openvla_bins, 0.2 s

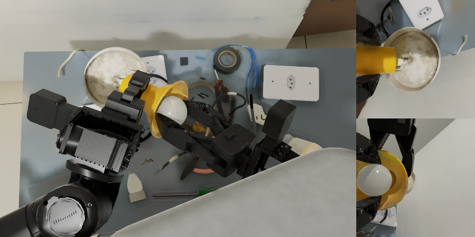R -16 -15 767, -77 -50 40, 61 -39 69, 58. L -72 -48 798, 15 -37 92, 30 -87 -39, 51. Camera 908, 0 -26 -96

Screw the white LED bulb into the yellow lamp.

128 127 129 129 129 128 47 129 129 128 128 128 128 28
